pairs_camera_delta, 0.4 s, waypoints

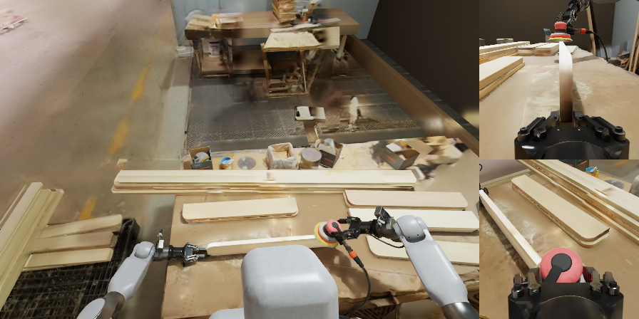R 414 302 1094, -66 19 73, 52 -57 63, 62. L -145 449 1183, 98 8 18, 7 71 -71, 19. Camera 1164, -2 -71 -71

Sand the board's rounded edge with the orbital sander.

R: position x=-21 y=-1 z=-4 rotation rx=-0.6 ry=-5.9 rz=-6.8 grip=-40 | L: position x=+0 y=+0 z=+0 grip=-19
